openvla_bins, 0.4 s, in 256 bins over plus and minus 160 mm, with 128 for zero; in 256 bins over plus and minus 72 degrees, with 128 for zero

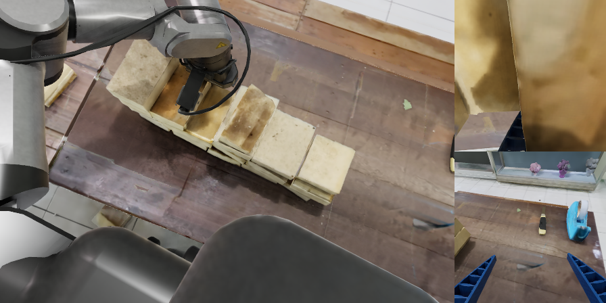R 500 174 614, 9 -65 75, 99 11 -3, 101. L -32 -168 857, 2 22 98, -90 -43 11, 0. Camera 885, 0 -25 -97

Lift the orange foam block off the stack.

128 128 128 128 128 128 255 113 157 121 128 128 128 0
